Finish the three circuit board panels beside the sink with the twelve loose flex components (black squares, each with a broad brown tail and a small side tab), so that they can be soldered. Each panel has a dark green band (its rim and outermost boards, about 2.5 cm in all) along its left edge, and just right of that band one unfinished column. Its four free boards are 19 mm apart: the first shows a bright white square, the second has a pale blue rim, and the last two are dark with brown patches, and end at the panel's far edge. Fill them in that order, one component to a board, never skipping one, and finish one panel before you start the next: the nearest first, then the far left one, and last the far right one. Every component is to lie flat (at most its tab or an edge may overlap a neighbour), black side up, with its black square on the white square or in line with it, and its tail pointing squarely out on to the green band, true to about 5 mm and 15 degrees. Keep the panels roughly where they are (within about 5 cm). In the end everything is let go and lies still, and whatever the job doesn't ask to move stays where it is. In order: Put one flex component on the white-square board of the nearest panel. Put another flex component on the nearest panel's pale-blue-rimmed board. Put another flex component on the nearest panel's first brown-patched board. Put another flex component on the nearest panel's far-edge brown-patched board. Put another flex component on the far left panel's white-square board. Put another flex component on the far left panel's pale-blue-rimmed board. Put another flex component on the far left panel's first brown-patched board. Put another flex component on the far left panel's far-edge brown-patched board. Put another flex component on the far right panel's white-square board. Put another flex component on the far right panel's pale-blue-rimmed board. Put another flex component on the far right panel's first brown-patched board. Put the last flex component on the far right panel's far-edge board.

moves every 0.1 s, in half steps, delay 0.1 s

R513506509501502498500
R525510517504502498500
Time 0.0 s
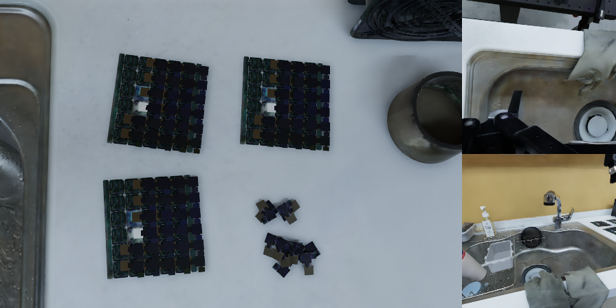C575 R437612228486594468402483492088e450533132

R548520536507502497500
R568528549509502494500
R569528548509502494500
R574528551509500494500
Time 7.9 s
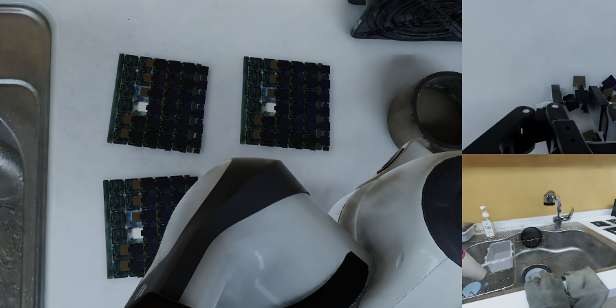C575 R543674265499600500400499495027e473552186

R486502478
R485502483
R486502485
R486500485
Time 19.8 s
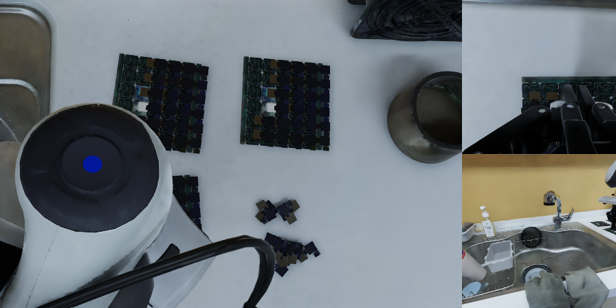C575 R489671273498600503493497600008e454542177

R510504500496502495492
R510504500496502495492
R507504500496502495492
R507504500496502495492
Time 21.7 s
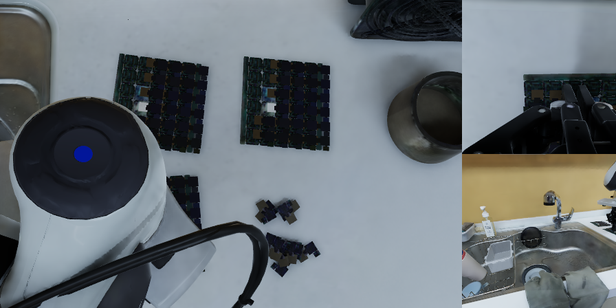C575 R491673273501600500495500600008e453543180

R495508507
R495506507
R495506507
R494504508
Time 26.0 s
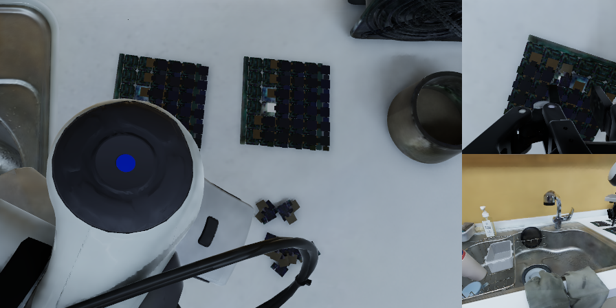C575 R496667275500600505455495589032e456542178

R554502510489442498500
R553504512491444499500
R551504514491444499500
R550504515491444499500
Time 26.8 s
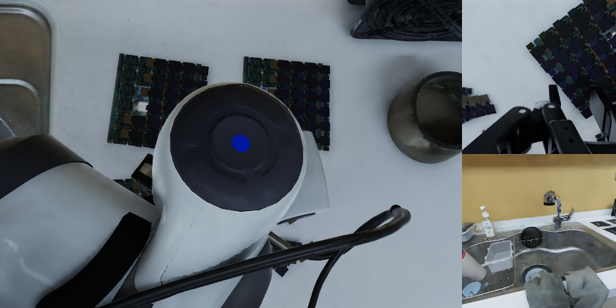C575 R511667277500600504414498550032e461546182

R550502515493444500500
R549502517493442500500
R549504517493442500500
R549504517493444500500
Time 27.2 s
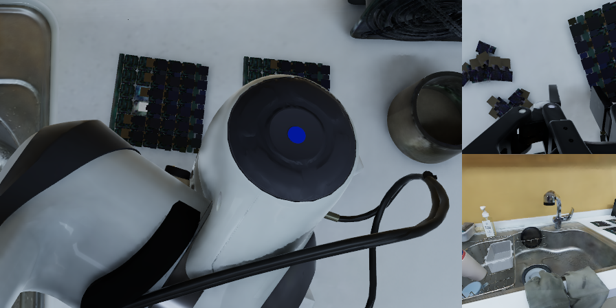C575 R518667279500600504403499523032e464548184

R550504515493444500500
R552504516493444500500
R550504515493444500500
R549504514493448500500
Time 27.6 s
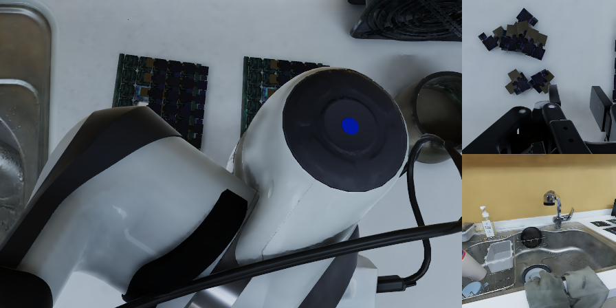C575 R525667280499600504400499495032e468550186

R538506512493460500500
R534508511491464499500
R526510511491466499500
R525510510491466499500
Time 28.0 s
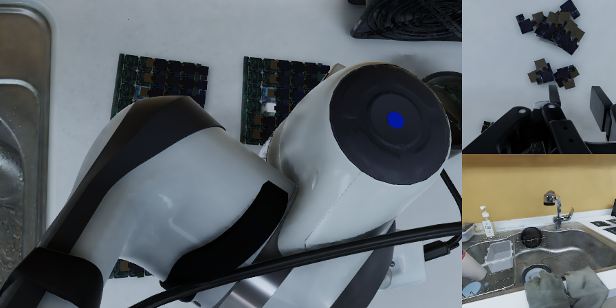C575 R529668281499600504403500475032e470552188

R522510508491472499500
R521512505491470499500
R520516502491466499500
R519516501491464499500
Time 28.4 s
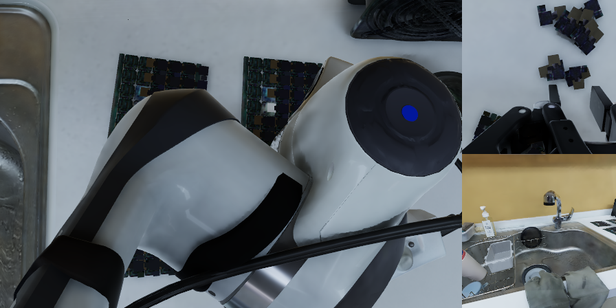C575 R531669282498600504408500461032e472553189

R516514501492474497500
R514508500492484497500
R512504501492492497500
R511502502492494497500
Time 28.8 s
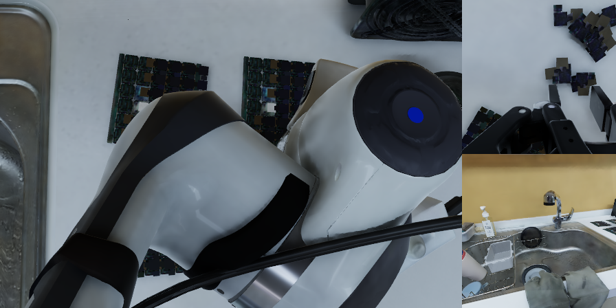C575 R532670282498600503412500452032e473554190

R509502501492496497500
R509504501492496497500
R507504500494498498500
R506504502
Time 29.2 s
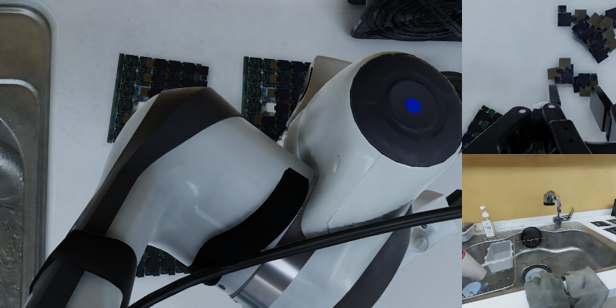C575 R533670282499600501414500450032e473555190

R504502501
hold
hold
hold
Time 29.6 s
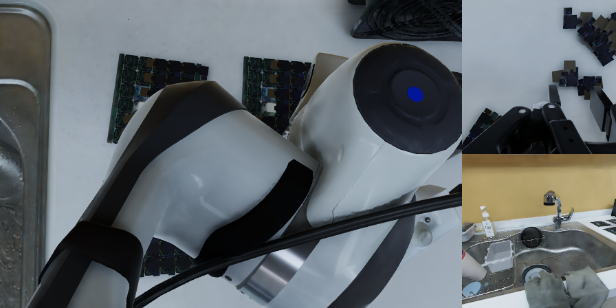C575 R533671282499600500414499450032e474556191

R497498498
hold
hold
hold
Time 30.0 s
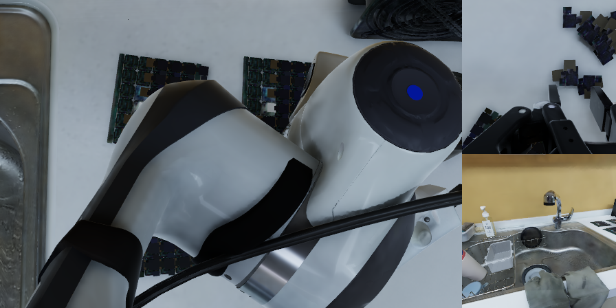C575 R533671283499600500413499450032e474556191

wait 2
R503504495
R507508493500498500500
R508508491
R506514492
R503518495
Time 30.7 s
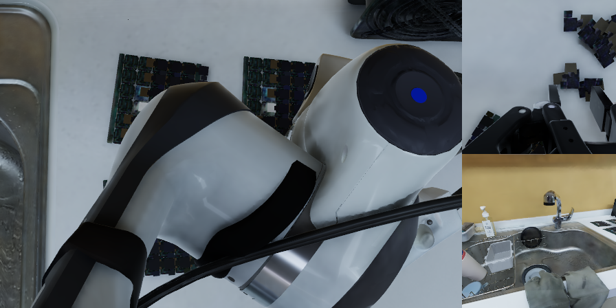C575 R534671282499600500413499451032e474556191

R501520498
R502520501
R502518501
R503516502
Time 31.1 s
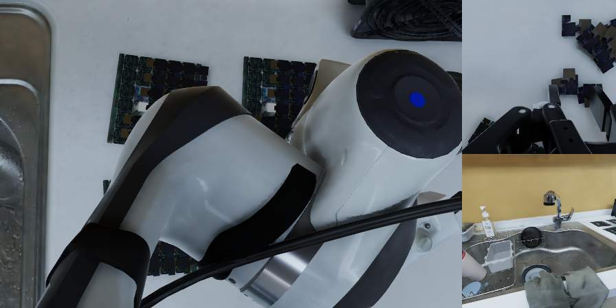C575 R534673281498600499413498451032e474556191

R505514503
R505512503
R504512505
R504512505
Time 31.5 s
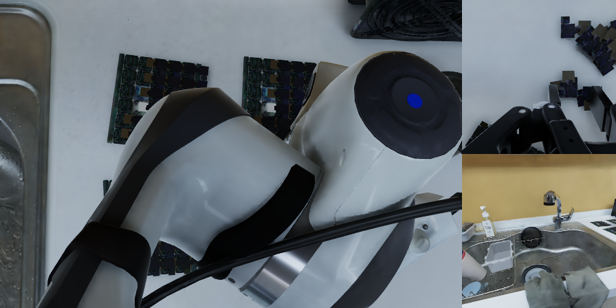C575 R534674281498600498413498451032e475557192

R505510506
R505510506
R505510506
R505508506
R505508506
R504506505
R502504501
hold
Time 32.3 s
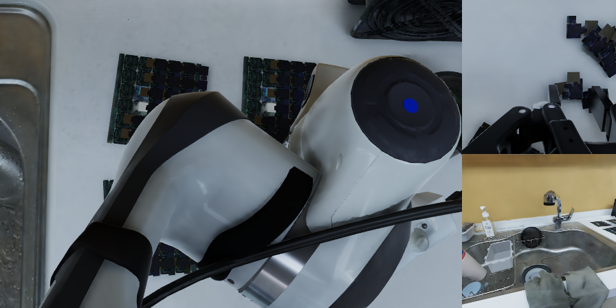C575 R535675281499600500414499450032e475557192

hold
hold
hold
R497498501501500503470
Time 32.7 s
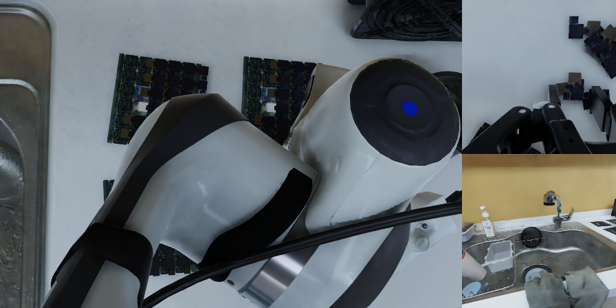C575 R535675281499600500414499449032e475557192

R497498501501500503470
R497498501501500503473
R498500499499500502482
R498500499499500502486
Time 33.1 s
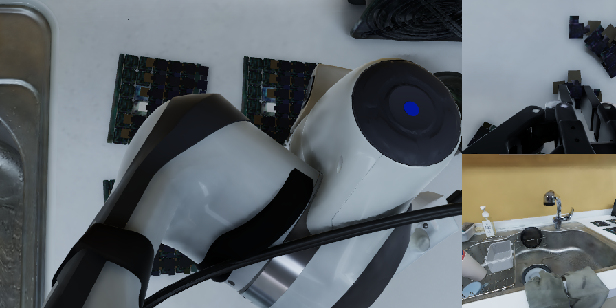C575 R535675281499600500414499449015e475557192

R497500501500500500486
R497500501500500500486
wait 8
R500494500
R502488501
R503476499
R503464499
R498458499499516502490
R492456497499534502490
R483464493497548501490
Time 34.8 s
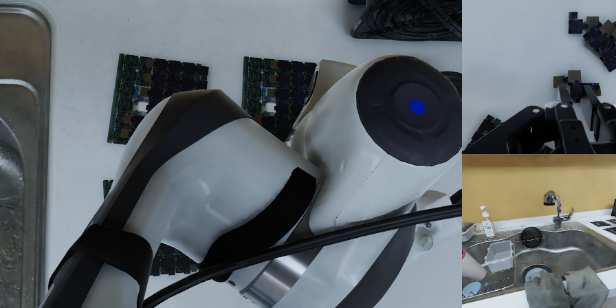C575 R534672282499600502411500453015e474556191

R474474492497554501490
R465484488496558499490
R458490483494560501490
R456490482497560501490
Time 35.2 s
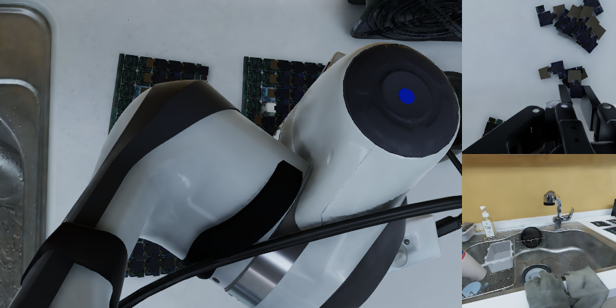C575 R530670283499600501402499478015e471554190

R456488482497560501490
R459488482498560499490
R461488483499560497490
R461488486499560497490
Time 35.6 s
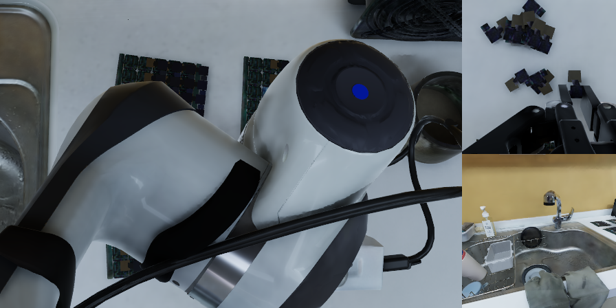C575 R523670282498600500400498507015e468552189

R462488488501560498490
R462490488502560497490
R464490489502560497490
R462490488502560497490
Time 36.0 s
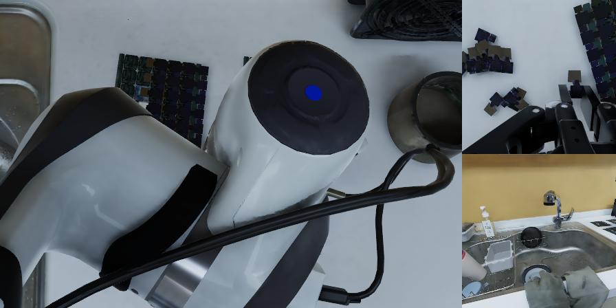C575 R516670281498600500406498535015e464550188

R462490488502560497490
R462490488502560497490
R462490488502560497490
R464490489501560498490
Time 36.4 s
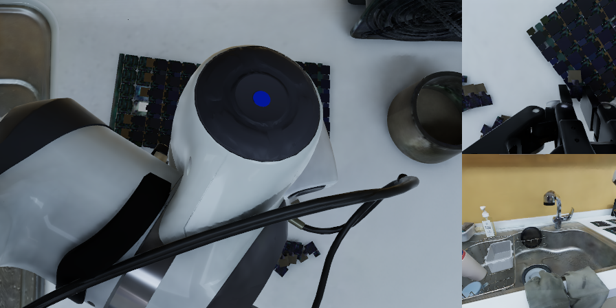C575 R509670280499600500420499560015e461548186

R464490489501560498490
R464490489502560497490
R462490491502562497490
R461490490502560497490
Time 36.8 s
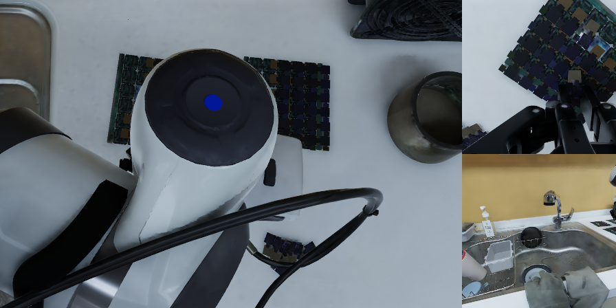C575 R503670279499600500441499581015e458547185

R465490491502556497490
R477490491502544497490
R481490492501542498490
R486490493501542498490
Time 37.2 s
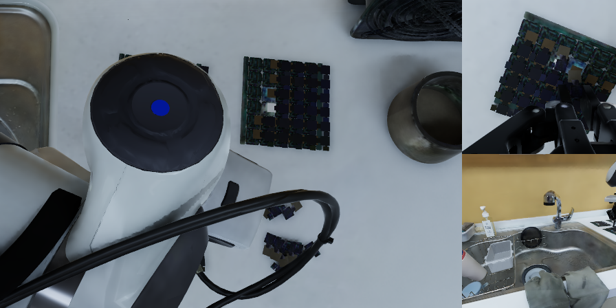C575 R498670279499600500461499592015e456545183

R489490495501540498490
R489494495502542497490
R491500496502548497490
R495500497502540497490
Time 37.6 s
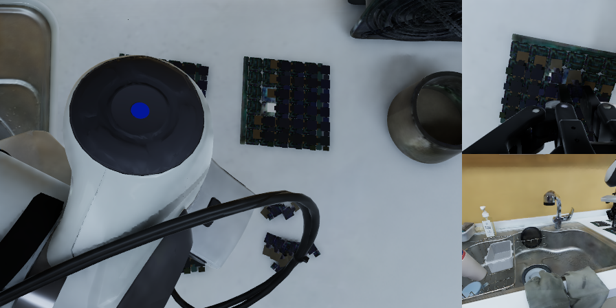C575 R495670278500600500480500598015e455545183

R499502497501526498490
R503502499501516498490
R506500499501510498490
R506498502501506498490
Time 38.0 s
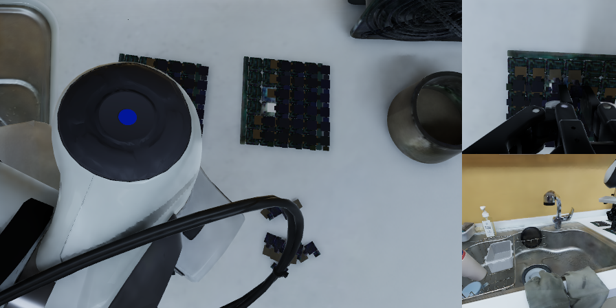C575 R495671277499600500489500599015e454545183

R508498503502506497490
R507498505502506497490
R508498503502506497490
R506496502
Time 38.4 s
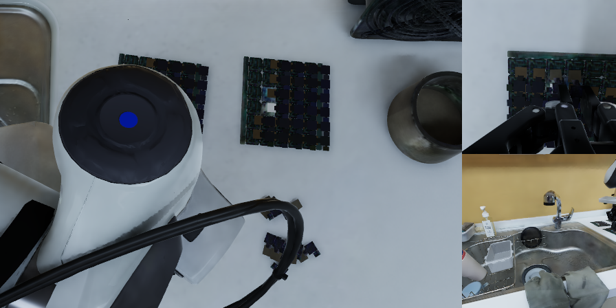C575 R495671277500600501490499600015e454545183

R506496502
R503498502
R502498501
hold
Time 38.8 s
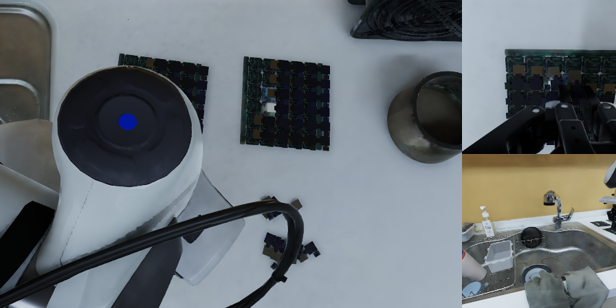C575 R495671278500600501492499600015e454545183

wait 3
R503506499
R503512499
R503512499
R503514499
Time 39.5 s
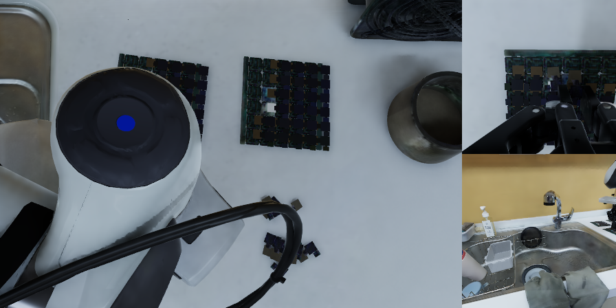C575 R495671278501600501493499600015e454545183

R503514502
R503514502
R502514504
R502512504
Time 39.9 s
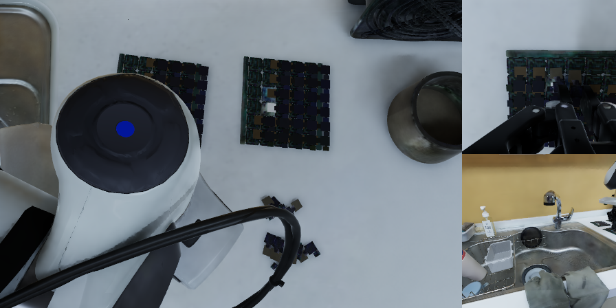C575 R495672277501600501493499600015e454545183

R501512506
R501510506
R501510506
R501508506
R501508506
R501508506
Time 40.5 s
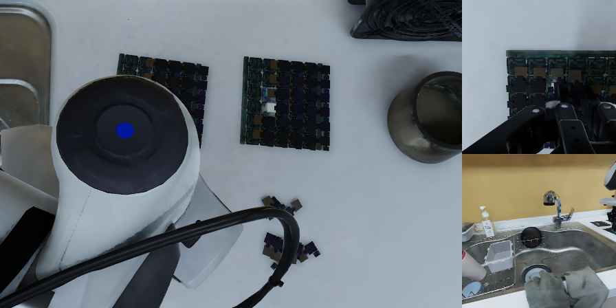C575 R496673277501600501493499600015e454545183

R501506506
R499502504
R501500506
R501498506
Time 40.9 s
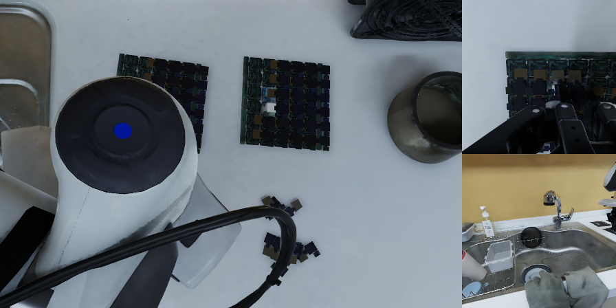C575 R495674277501600501492499600015e454546184

R501498506
hold
hold
hold
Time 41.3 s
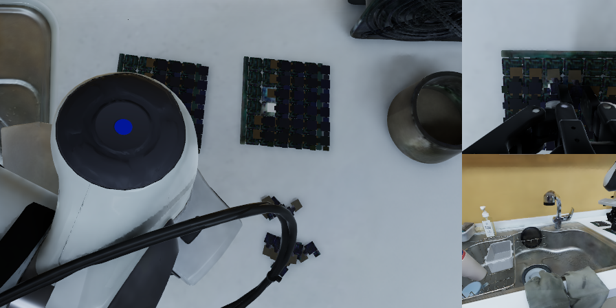C575 R496674278501600501492499600015e454546184

hold
hold
hold
hold
R499498497499500502514
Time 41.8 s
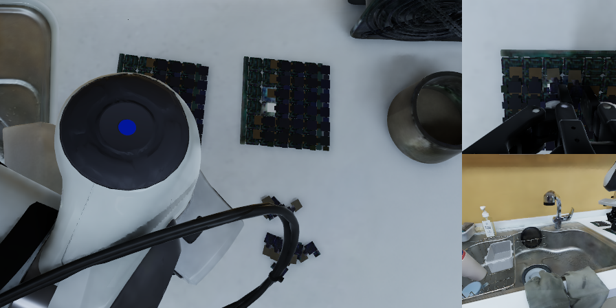C575 R496674278501600502492499600015e454546184

R499498497499500502510
R499498497499500502510
hold
R498498496
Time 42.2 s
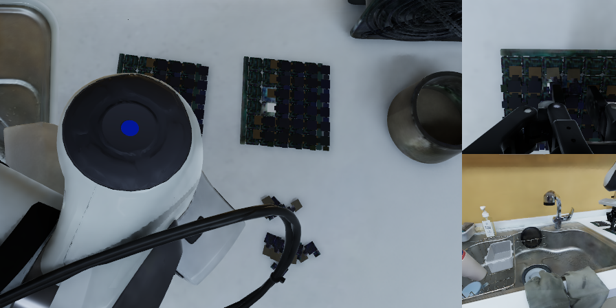C575 R496674278501600502492498600025e454546184

R498500496
hold
hold
hold
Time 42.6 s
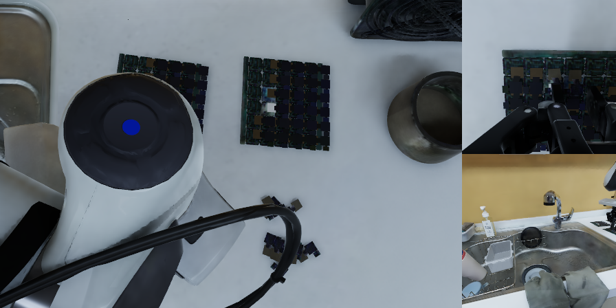C575 R496674278500600501492499600025e454546184

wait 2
R500492500
R500484500
R500474500
R498466499
R516464499501490498500
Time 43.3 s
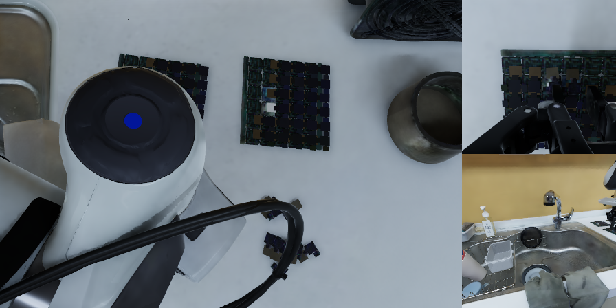C575 R495672279500600501492499600025e454546184

R531466497499480497500
R563476497499474497500
R586484499499470497500
R580492500498476496500
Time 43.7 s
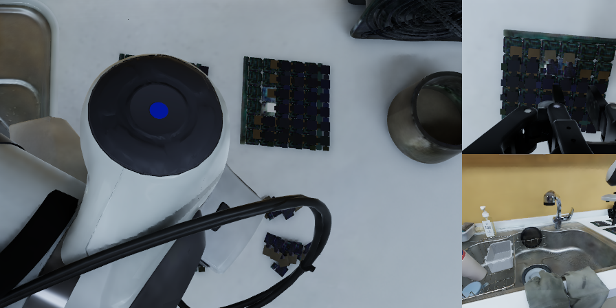C575 R501668279499600502481498598025e456546183

R584500505498478496500
R584506512498478496500
R586510516497478498500
R593510520498478499500
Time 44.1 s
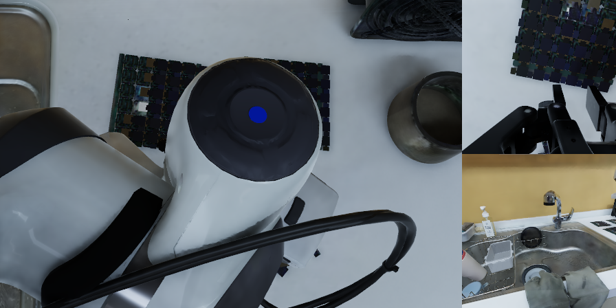C575 R514667279500600502470498595025e460548186

R597510521498476499500
R593508520498478499500
R567508519498484499500
R555510519499484497500
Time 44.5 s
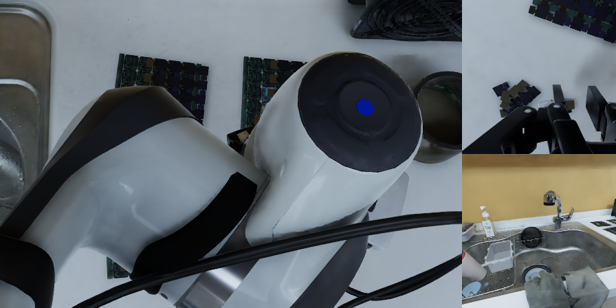C575 R528667280499600501460499592025e465551190

R545512519499484497500
R542512517499486497500
R541510514498488499500
R538508512500490500500
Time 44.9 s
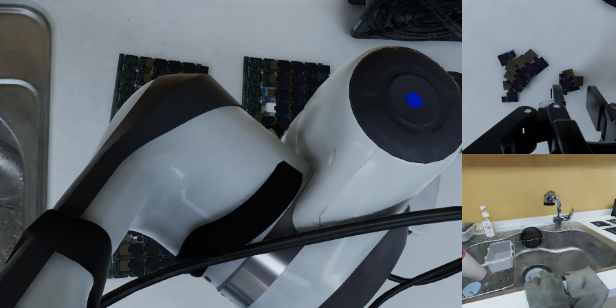C575 R534668281500600501453499588025e468554192

R528508509500492500500
R523508509499492497500
R519510508499490497500
R518512510499488497500
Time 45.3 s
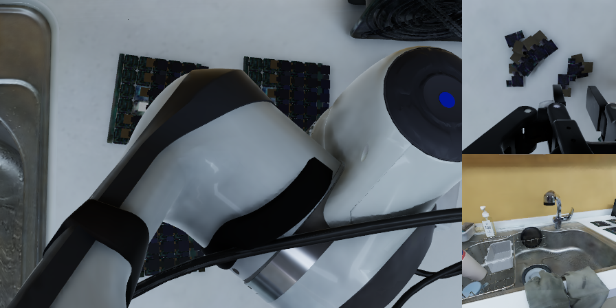C575 R537669282499600501449498586025e470556194

R520514509499486497500
R522514508499486497500
R520512506499490497500
R515508506
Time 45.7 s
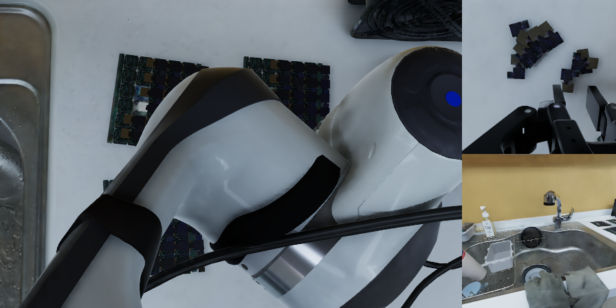C575 R539670282499600501443499582025e471557194

R510504507
R505504506
R505502506
R505504503
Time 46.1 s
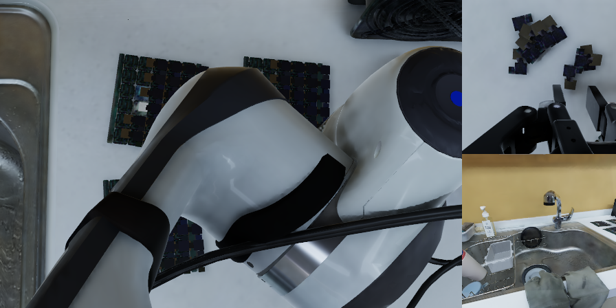C575 R539670283499600501442499582025e471558195

R506502502
R504502501
R504500498
R504500498
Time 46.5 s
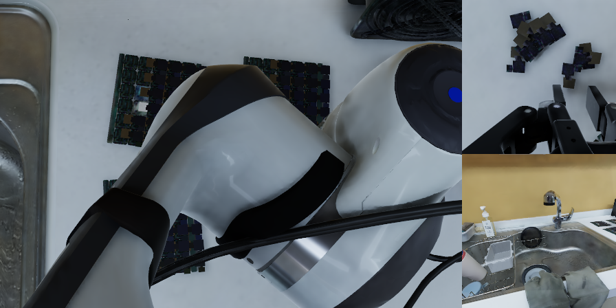C575 R540671283500600501442499582025e471559195

R504500498
R504500498
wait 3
R501508496500508500500
R499514494500514500500
R496518495500516500500
R495520497500514500500
R494520498501510498500
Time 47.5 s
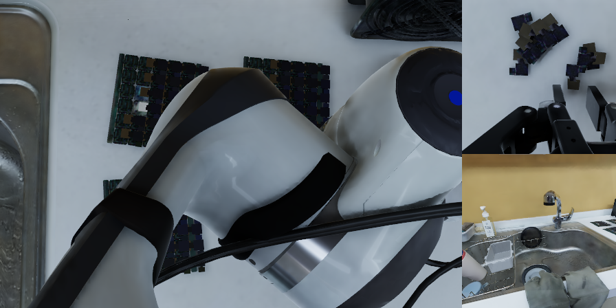C575 R540672282500600500446500584025e472559196

R496518499503506499500
R494516501
R494514501
R493512503
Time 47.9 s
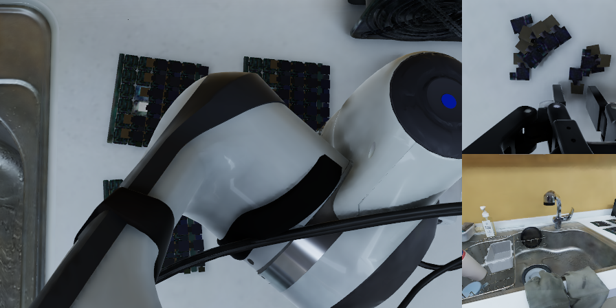C575 R540674282500600500447500585025e472560196

R492510502
R492508502
R492508502
R492508502
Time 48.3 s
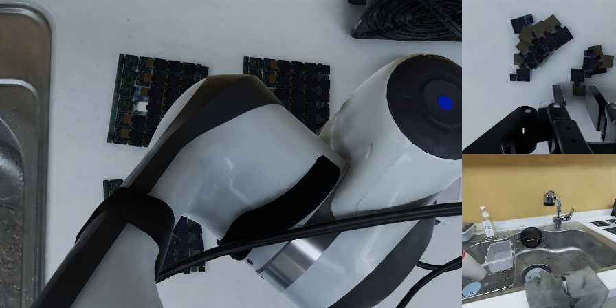C575 R541675282500600500447500585025e472560197

R491506503
R491506503
R491504503
R491504503
R489502502
R490500500
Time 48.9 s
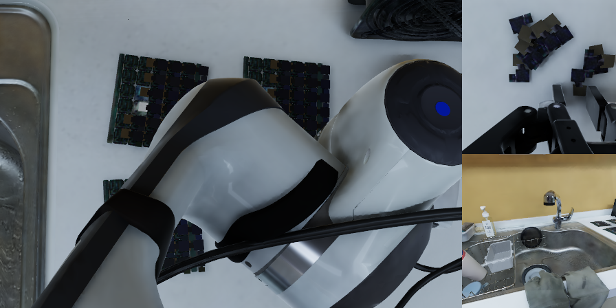C575 R541676282500600501448499585025e472560197

R491500499
R492500497
R494500498
R495500497
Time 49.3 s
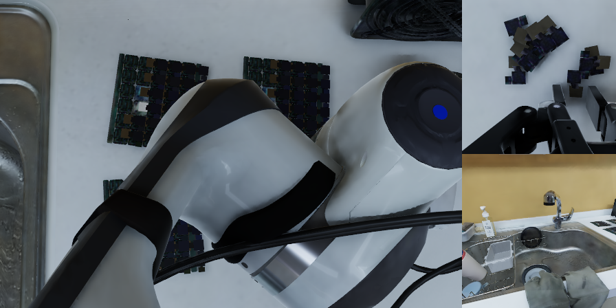C575 R540676283500600502448499586025e472560197

R497500498
hold
hold
hold
R501500498498500499476
